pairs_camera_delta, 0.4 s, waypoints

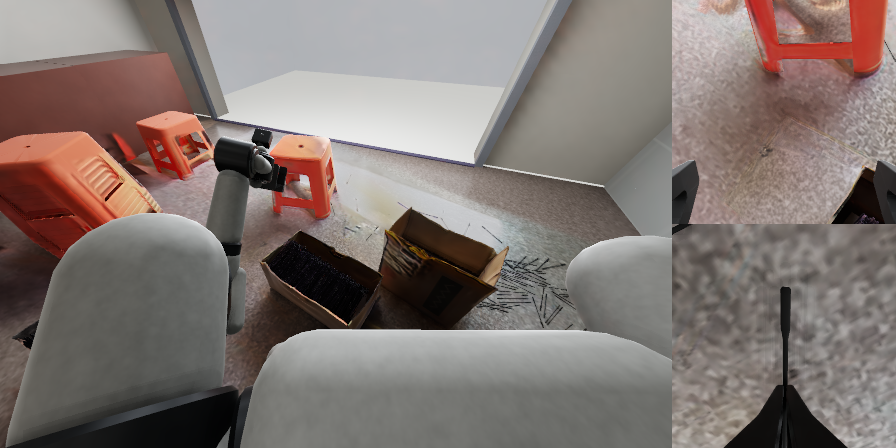R 487 426 607, -2 71 70, -58 -58 57, 2. L -209 -133 623, -11 -6 99, 98 18 12, 89. Base. Camera 774, 0 -71 -71

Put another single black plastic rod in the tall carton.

R: position x=+14 y=-36 z=-16 rotation rx=+0.0 ry=+2.8 rz=+1.5 grip=-2 | L: position x=+0 y=+0 z=+0 rotation rx=+0.1 ry=+0.0 rz=+0.0 grip=-1 | base forward=+0 left=+0 turn_left=+0.0
